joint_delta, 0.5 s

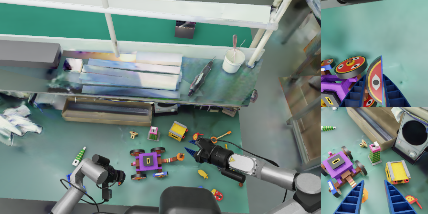R joints -82 -82 104 -120 28 3 16, 402 -96 253, 43 69 -58, 85 -53 1, 36. L joints 4 55 -7 -123 64 81 -115, 244 253 113, 5 -30 -95, 4 96 -29, 28. Camera 57 56 1356, 45 1 -89, 6 -100 2

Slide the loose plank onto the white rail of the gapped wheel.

R391634507534444542513501 L589359646490626263625486
